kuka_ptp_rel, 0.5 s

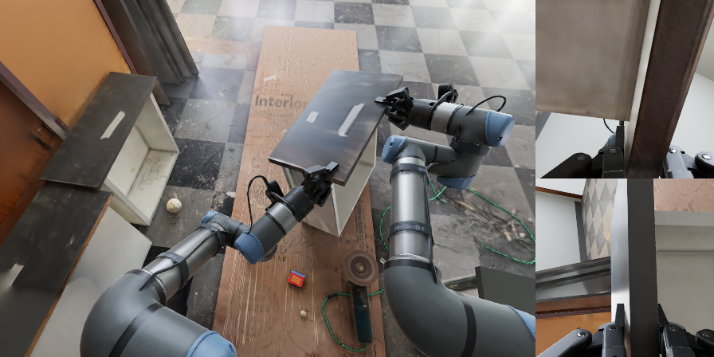R joints -101 -138 -50 -33 139 49, 897 -350 489, 63 64 -43, -20 -40 -89, 25. L joints -108 -126 -100 52 67 -118, 649 -207 480, 75 -65 9, 22 38 90, 24. Camera 256 -72 1091, 49 5 -87, 11 -99 0

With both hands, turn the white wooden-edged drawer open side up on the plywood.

R: PTP_REL {A1 0.32, A2 -2.06, A3 3.88, A4 -1.49, A5 -0.30, A6 0.29}
R: GRIP(0.2)
L: PTP_REL {A1 0.58, A2 0.77, A3 -1.48, A4 0.68, A5 -0.59, A6 -0.06}
L: GRIP(0.0)
